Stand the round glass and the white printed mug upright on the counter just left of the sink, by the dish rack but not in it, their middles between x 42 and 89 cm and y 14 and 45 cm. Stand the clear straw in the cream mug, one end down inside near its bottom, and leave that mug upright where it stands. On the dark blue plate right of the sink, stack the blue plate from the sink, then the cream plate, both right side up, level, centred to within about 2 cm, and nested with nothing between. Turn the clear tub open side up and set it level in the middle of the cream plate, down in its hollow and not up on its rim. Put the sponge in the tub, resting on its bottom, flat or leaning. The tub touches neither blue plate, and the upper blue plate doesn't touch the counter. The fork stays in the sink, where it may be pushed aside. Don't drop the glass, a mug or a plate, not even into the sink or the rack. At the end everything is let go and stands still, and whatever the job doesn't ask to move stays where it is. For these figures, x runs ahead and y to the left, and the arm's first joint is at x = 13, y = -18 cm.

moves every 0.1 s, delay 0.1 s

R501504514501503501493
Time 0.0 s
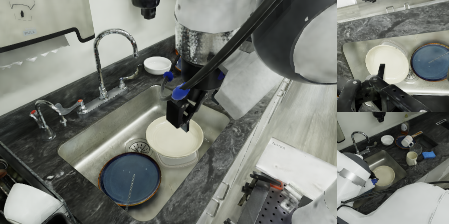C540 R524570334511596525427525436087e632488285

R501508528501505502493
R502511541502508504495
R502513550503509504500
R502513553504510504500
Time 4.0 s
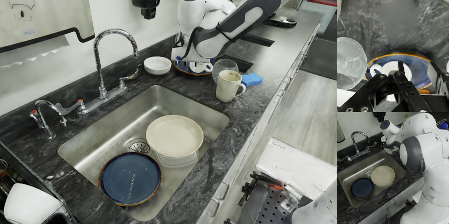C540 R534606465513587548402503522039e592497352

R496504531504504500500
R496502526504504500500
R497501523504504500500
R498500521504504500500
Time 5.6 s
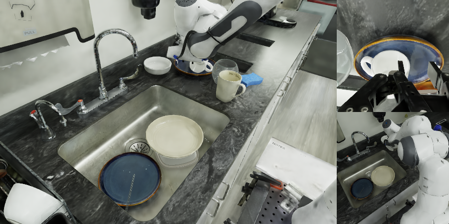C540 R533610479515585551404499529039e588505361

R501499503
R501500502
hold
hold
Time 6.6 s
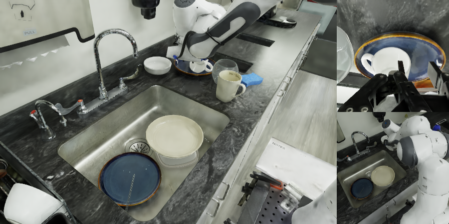C540 R534611481517584552405501530039e587507363

R506532528
R503527533500498502500
R502523536501497503500
R500515530501497503500
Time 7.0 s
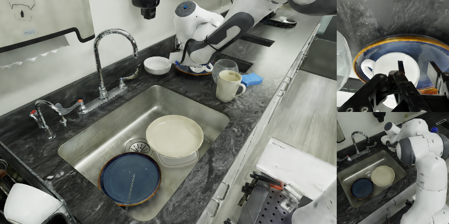C540 R538620488519584551405503532039e586513367

R499510523500496503500
R498505516500496502500
R497503512500496502500
R496502508500496503500
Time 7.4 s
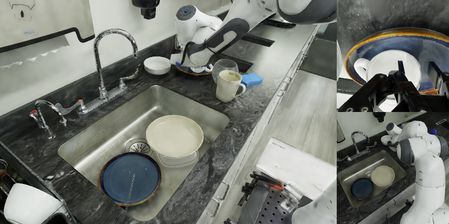C540 R538622492519583552405502531039e585517371

R497501506499497503500
R498501505499497503460
R498501504499497503460
R498501503499497502464
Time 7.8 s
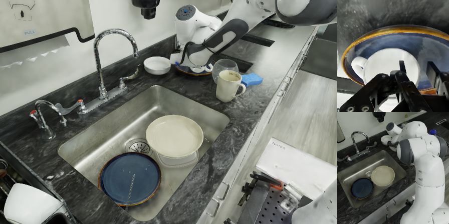C540 R538622493519583552405502532027e585518371

R498502503499497502473
R498502502499497502483
R498502501499498502492
R498502500499499502492
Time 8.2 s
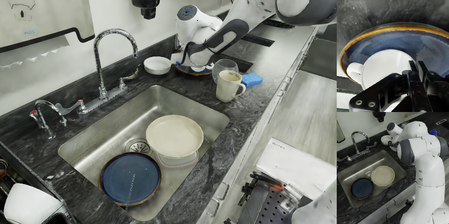C540 R538622494517583553404501529008e585518372

R498502498499500502492
R498502498
R498502497
R498502497
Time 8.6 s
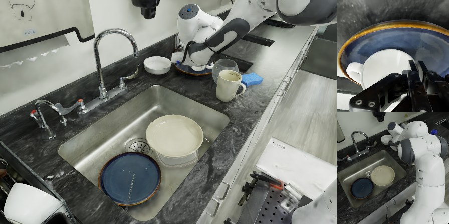C540 R538622495516584553404500529008e586518372

R498502497
R498494497
R499486497
R500475497
R502465498
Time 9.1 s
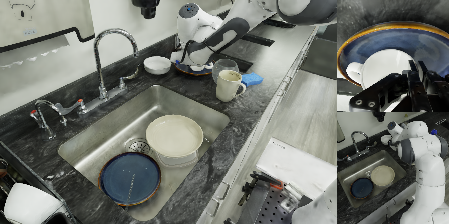C540 R536622494514585551404499529008e586518372

R505455499
R508447500501501497492
R511454500501501496492
R511464499501501496492
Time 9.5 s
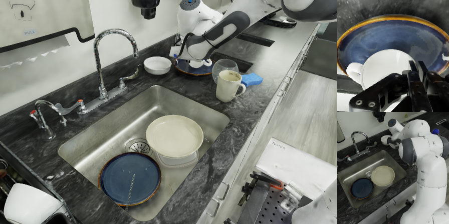C540 R535614494512585551404497528008e587516371

R511475499501501496492
R511482498501502496492
R511484498501502496492
R511484498501502496492
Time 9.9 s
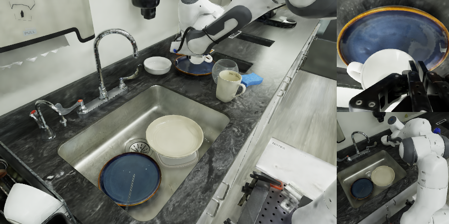C540 R535612495513585551404498527008e588514369

R509484498501501497492
R507486498501501497492
R504491498
R502497497
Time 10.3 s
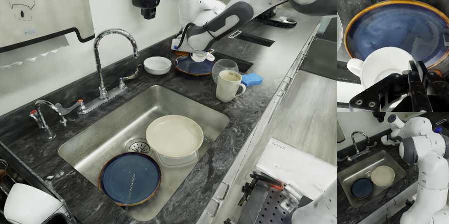C540 R538607495515584551404500529007e588513368

R500502498
R500504498
R500503500
hold
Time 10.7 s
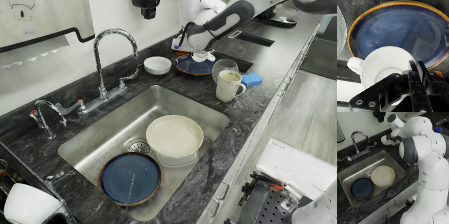C540 R538608493516585551404501529007e588512368

R500499503
R499499503
R499499503
R499499503
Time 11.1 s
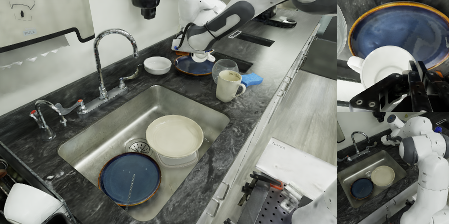C540 R538608493516584551404501528007e588512368

R499499503
R499499503
R495488494498501502493
R491476486495501503493
R486471474491501504493
R483471463487501505493
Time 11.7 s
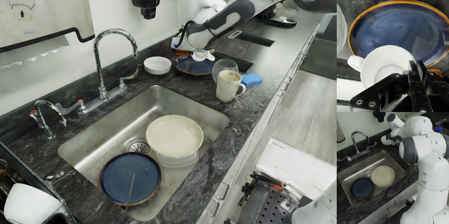C540 R536604492516585550405500530007e588510366

R481477455486500505493
R482484451485499505493
R483492449485499505493
R484497447484499505493
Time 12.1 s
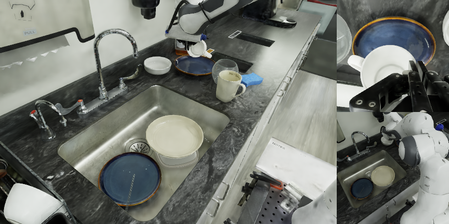C540 R529596481513590541405499532007e589505361

R484499447485499505493
R484499446485499505493
R484499446485499505493
R484499446486499505493
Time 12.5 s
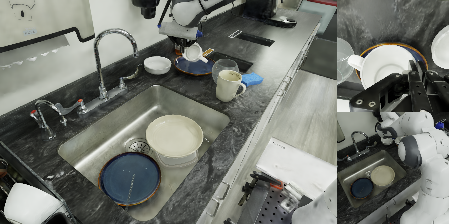C540 R523595468509595530406499533007e589502357

R484500446486499506493
R483500446486499506493
R483500445486499506493
R483500445486499505493
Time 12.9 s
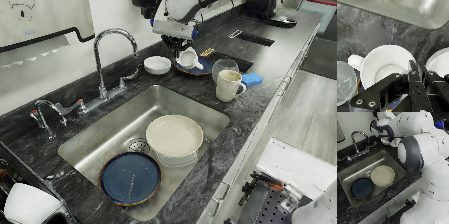C540 R517595454505598520406498534007e589499354

R483500446486499505493
R483499446486499505493
R482499446486499506493
R482499447487499506493
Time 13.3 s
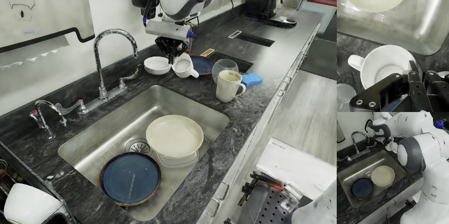C540 R511596441502600510406498535007e590497351

R482498447487499506493
R482498446487499506493
R482498446487500506493
R481498446487500506493
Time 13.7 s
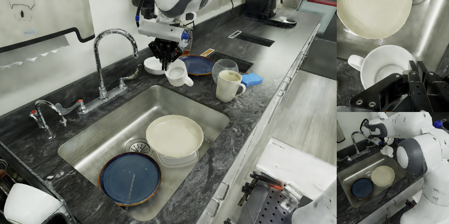C540 R504596428497600500407498536007e590496348

R481497446487500506493
R481497446487500506493
R480497446487500506493
R480497446487500506493
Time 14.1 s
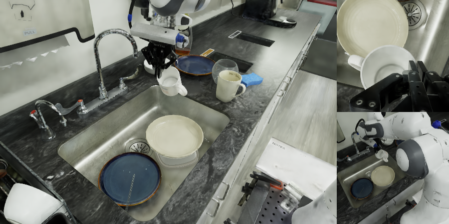C540 R498596414493599490407497536007e589494345

R480497446486500506493
R480497447486501506493
R480497447487501506493
R480496448487501506493
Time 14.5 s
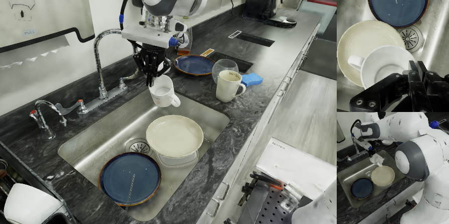C540 R492597401489597480407497537007e589493343

R480496447487501506493
R479496447487501506493
R479496448487502506493
R479496448487502507493
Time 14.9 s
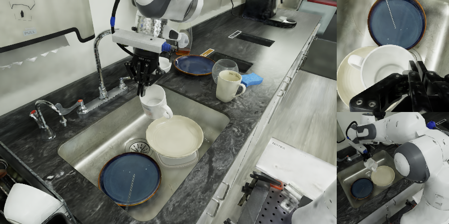C540 R486598387485594470407498538007e588493342

R479496449487502507493
R478497449488502507493
R477497451489502508493
R476497452489502508493
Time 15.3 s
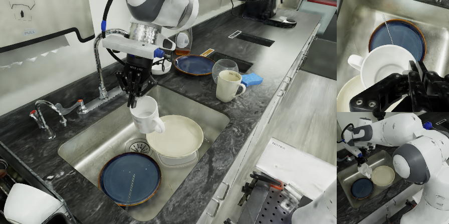C540 R480598373482590460408499539007e587493341

R475497452489503508493
R475498454489503509493
R474498454488503509493
R474499454488503509493
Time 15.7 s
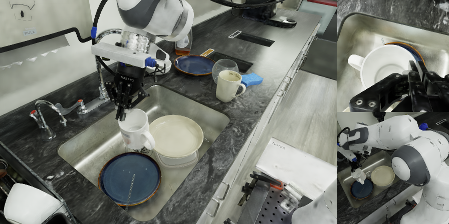C540 R474599359478585452408498540007e586493339

R474499455488503509493
R472500455488503509493
R471500454488503509493
R471500455488503508493
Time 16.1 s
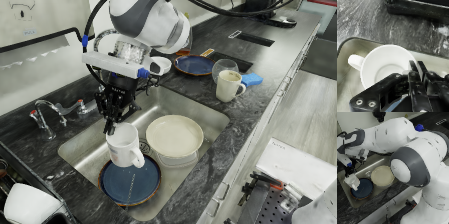C540 R469600346473579445409497541007e584493339

R470500455487503508493
R470499455487503508493
R470499456487504509493
R469499456487504509493
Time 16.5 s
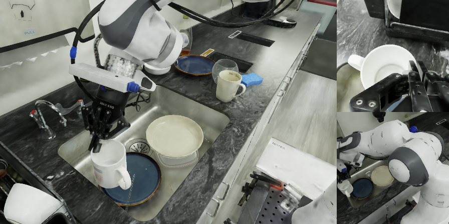C540 R463601332469572438409497541007e581495340

R469499456487504508493
R470498456487504508493
R476497470489504507493
R478500475490504506493
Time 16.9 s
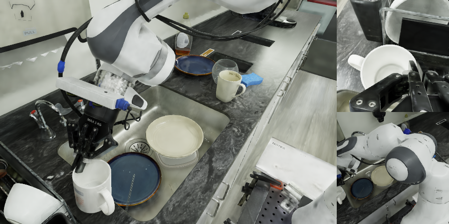C540 R457603319466565432410496542007e578497341

R479502479491504506493
R481501484492504505493
R482503485492504505493
R483505485493503504493
